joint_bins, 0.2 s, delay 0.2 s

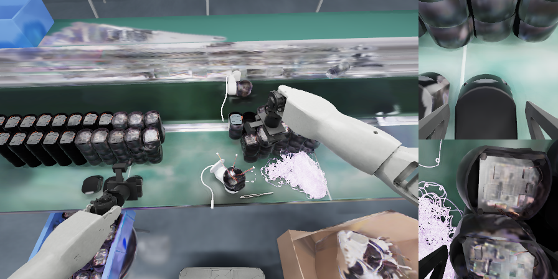R joints -49 -34 67 74 28 -20 78, 634 -168 128, 0 0 -100, 96 28 0, 86. L joints -18 49 -17 -102 58 22 -24, 461 380 49, 68 2 -74, 3 -100 0, 75. Torso joints -88. Base. Head 0 58. Camera 160 60 834, 54 1 -84, 0 -100 -1

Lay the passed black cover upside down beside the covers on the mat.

125 125 124 136 125 125 133 193 121 133 144 110 147 137 125 220 128 128 128 128 128 128
